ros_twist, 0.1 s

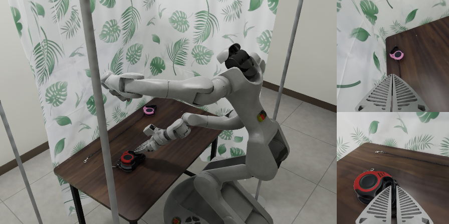R 404 260 65, 71 24 -66, 33 -94 1, 10. L 629 67 226, 21 -61 -76, -94 8 -32, 0. Camera -562 1275 1283, 49 -66 -56, -81 -59 0

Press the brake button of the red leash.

right_twist: {linear: {x: 0.000, y: 0.000, z: 0.000}, angular: {x: 0.00, y: 0.00, z: 0.00}}
right_gripper: {position: 0.027}
left_twist: {linear: {x: 0.000, y: 0.000, z: 0.000}, angular: {x: 0.00, y: 0.00, z: 0.00}}
left_gripper: {position: 0.000}
